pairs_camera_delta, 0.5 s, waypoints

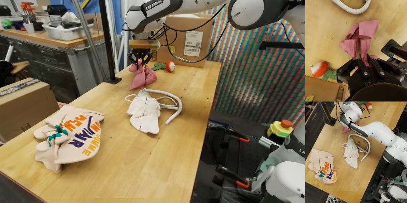R -75 -195 870, -8 79 60, -99 -1 -11, 17. Camera 406, 2 -82 -57

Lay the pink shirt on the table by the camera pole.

position x=-4 y=+17 z=+14 rotation rx=+0.0 ry=+0.9 rz=+0.7 grip=+26
